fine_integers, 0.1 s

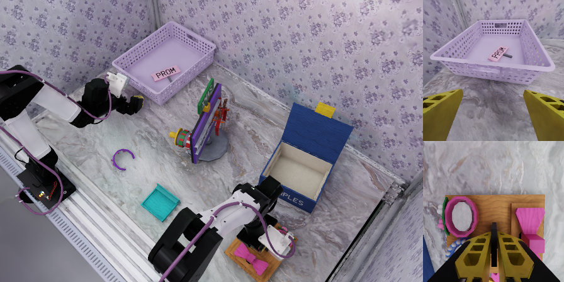R 276 -358 50, 6 -32 -94, -100 -2 -5, 7. L 385 339 71, 88 20 -43, 20 -98 -4, 93. Camera -68 -481 1057, 42 38 -82, 67 -74 -1
27563,-35764,4952,20750,-20539,4024,688,38463,33870,7116,-25331,-2288,-15946,9300

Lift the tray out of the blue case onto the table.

26600,-36550,2968,20121,-20259,3815,0,38472,33876,7137,-25324,-2291,-15955,9300
